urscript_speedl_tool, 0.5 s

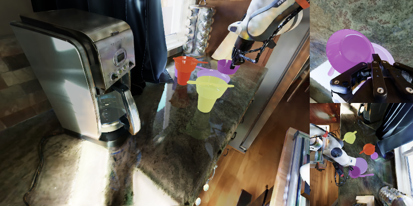R 416 320 744, 3 97 25, -11 26 -96, 1. Camera 420, 1 61 79, 100 -2 0

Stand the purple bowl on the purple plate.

speedl(in_tool([-0.094, 0.039, 0.006, 0.00, 0.00, 0.00]), a=5)
rq_move(255)
